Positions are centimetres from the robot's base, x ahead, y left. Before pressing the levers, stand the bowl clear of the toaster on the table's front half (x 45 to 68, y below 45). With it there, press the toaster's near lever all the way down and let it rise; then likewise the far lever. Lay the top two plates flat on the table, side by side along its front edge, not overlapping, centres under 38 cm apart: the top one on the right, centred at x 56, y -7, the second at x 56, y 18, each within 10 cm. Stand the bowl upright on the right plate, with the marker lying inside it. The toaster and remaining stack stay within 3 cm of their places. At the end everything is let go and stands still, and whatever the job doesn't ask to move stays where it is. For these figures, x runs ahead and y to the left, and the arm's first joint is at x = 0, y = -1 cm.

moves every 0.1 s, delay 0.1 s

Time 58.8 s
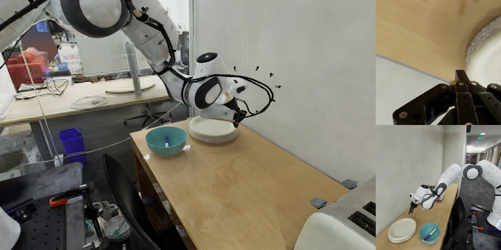C527 R548604458541586532422514561001e447494374

R479509534504499505500
R481514530503499504500
R483517525502499504500
R484519523502499503500
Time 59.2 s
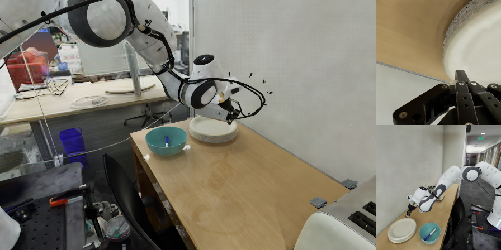C527 R543606468537585538422506563001e447498376

R486517519501499503500
R490517514
R492516510
R493516507
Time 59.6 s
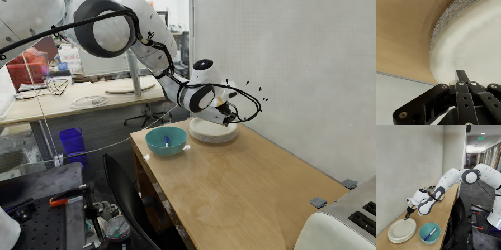C527 R541610472535585540423503563001e448502377

R493515506
R492513506
R492512506
R492512506
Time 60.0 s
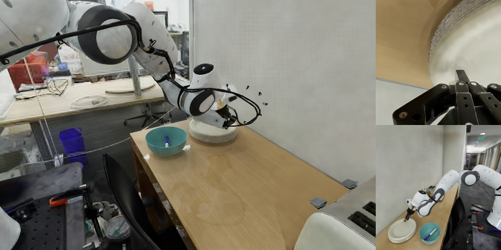C527 R541614472535585539423502564001e448505377

R492511506
R492508506
R492506506
R492504507
